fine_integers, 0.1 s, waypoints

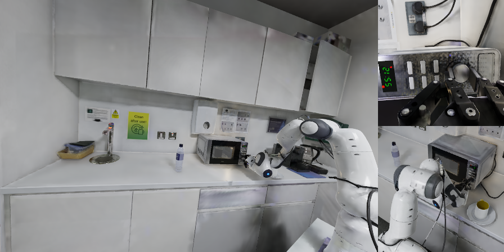R 690 -182 86, 89 -45 -5, -3 5 -100, 29. Camera -20 915 469, 86 -51 -10, -50 -86 11
69035,-18242,8640,-9490,15984,-14856,2929

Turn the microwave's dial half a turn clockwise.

69036,-18242,8638,-9477,15974,-14871,4594
